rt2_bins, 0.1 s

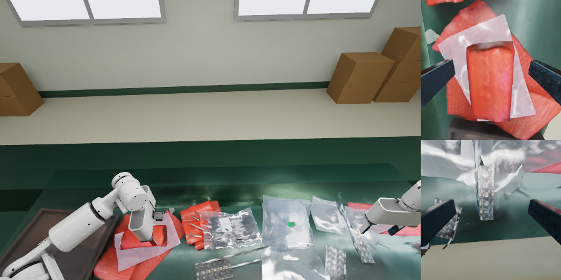R 395 -616 116, 0 -1 -100, -8 -100 0, 94. L 416 226 97, 1 -10 -99, -99 -10 0, 94. Base. Camera 58 2 879, 75 1 -66, 0 -100 -1

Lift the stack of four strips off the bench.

0 128 128 128 128 128 128 0 131 71 160 93 124 123 0 128 128 128
